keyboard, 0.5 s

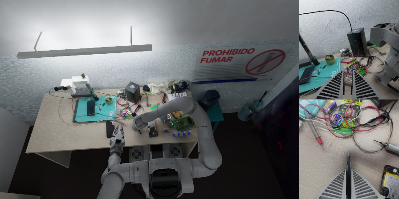R -139 1326 569, -17 94 29, 86 0 51, 8. L -251 1183 502, -4 37 93, 96 28 -7, 18. Camera 1367, -2 85 53, 100 2 0

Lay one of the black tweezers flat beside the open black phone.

R> f15 x3
